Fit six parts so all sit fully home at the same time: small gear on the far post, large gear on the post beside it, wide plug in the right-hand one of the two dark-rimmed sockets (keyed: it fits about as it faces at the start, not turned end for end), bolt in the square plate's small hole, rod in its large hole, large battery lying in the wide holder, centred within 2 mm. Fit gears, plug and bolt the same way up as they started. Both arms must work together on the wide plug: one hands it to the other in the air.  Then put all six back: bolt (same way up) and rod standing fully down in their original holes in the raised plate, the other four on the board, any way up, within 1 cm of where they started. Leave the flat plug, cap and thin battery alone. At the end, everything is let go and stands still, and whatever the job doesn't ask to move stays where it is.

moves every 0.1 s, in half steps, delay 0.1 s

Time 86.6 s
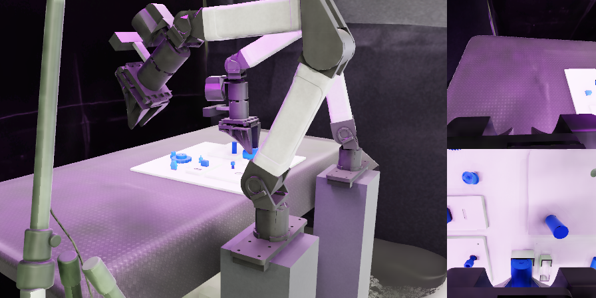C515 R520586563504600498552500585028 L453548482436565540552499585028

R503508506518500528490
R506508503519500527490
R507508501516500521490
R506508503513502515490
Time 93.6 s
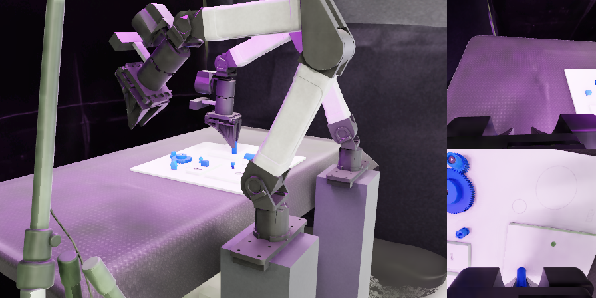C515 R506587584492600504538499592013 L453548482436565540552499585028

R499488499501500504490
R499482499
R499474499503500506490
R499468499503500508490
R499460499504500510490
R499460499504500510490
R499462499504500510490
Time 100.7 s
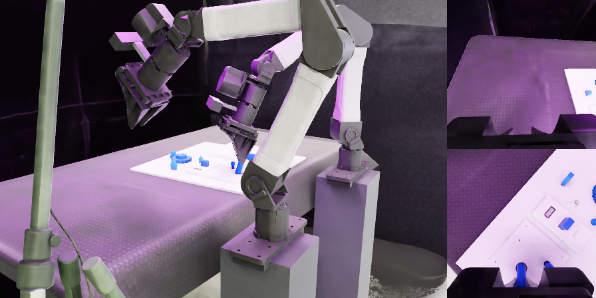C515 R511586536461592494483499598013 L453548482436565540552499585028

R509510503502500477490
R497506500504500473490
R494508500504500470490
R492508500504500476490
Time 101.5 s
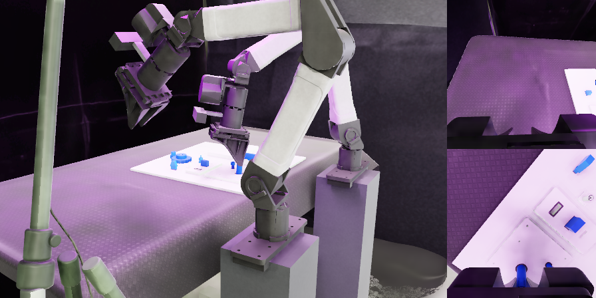C515 R509588536484599498482499598013 L453548482436565540552499585028

R494500500
hold
hold
hold
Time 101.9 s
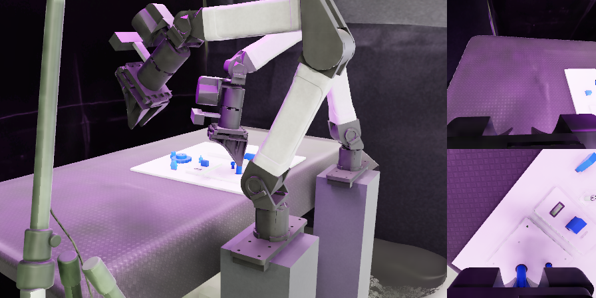C515 R509588535486599498482499598013 L453548482436565540552499585028

hold
hold
hold
hold
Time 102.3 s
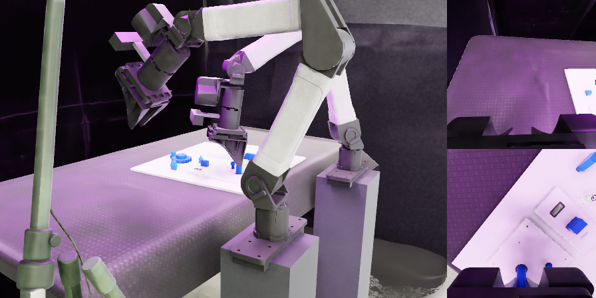C515 R509588535487599499482499598013 L453548482436565540552499585028

hold
R499498499500500500525
R499498499500500500525
R499498499499500501521
R497492500
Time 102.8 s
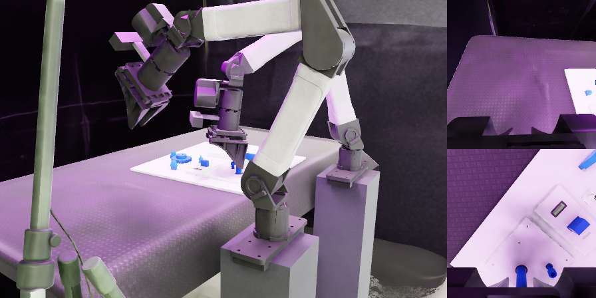C515 R510589536488599499482499598039 L453548482436565540552499585028

R497490500
R497490497
R497490497
R497468500499500510500
R497446500497500514500
R504422510498506520505
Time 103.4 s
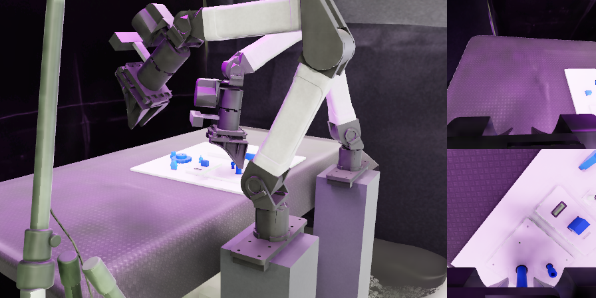C515 R509586535486599498482499598038 L453548482436565540552499585028

R509412520498514520505
R513436538497528517506
R515466553497540511500
R524490562497548506505
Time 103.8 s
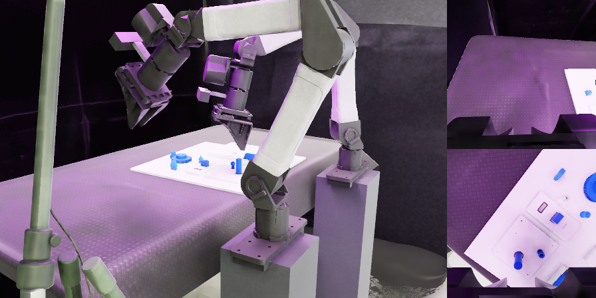C515 R510575538476597497489500599043 L453548482436565540552499585028

R537508563497550500500
R539510563499552499505
R537508563497552500500
R535508564499552501500
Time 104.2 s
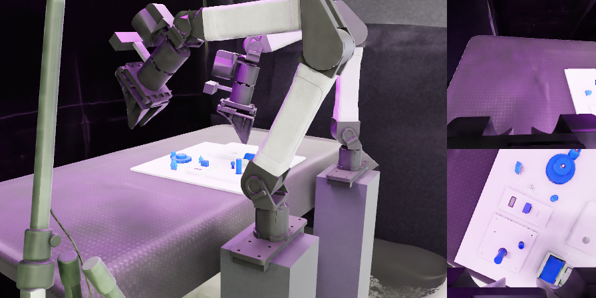C515 R514574548474597501514503599048 L453548482436565540552499585028

R535512564500552500500
R535528562499552496500
R534540560498550493500
R529536542500536492500
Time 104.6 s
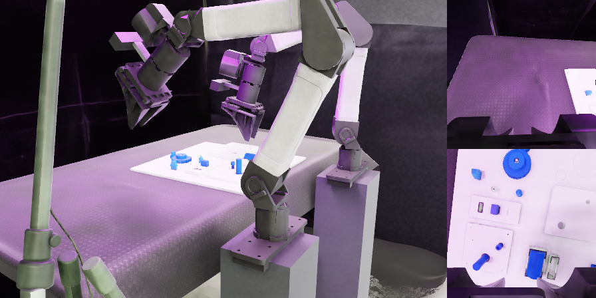C515 R518576560474596506542505591049 L453548482436565540552499585028

R524540524500522489500
R516548512500514489500
R517546511500512486500
R520550508500510483500
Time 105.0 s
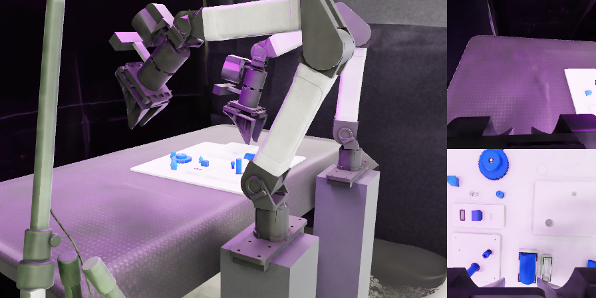C515 R518579562475597508548505587049 L453548482436565540552499585028

R519548507500508483500
R519544507501506484500
R520542505501506484500
R519540507501506487500
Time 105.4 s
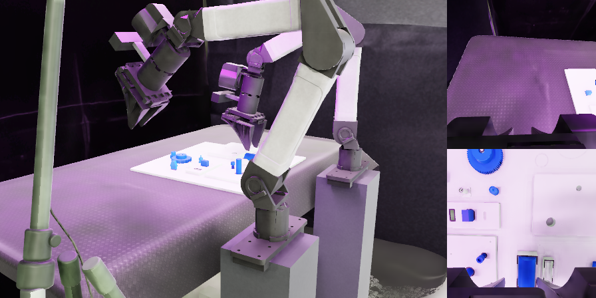C515 R518583562479598507549504587049 L453548482436565540552499585028

R519540507501506487500
R520542505501504484500
R520540505501504484500
R520538505501504484500
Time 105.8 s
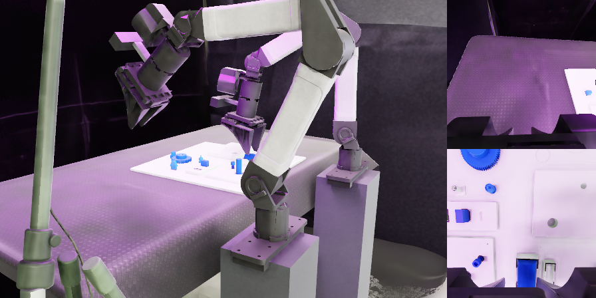C515 R518586562481598507550504587049 L453548482436565540552499585028

R519532507501504487500
R519526507501504490500
R519522507503504491500
R519520507503504491500
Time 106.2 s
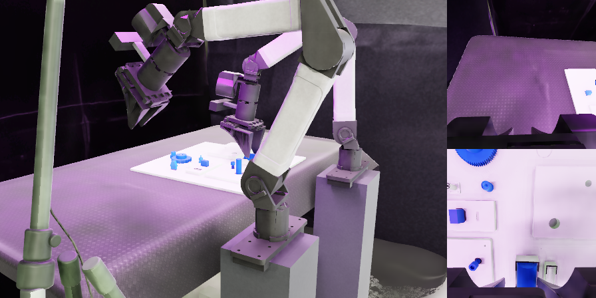C515 R518588562483598506550503587049 L453548482436565540552499585028

R520520505503504491500
R520520505503504491500
R516518507503504491500
R509512505501504496500
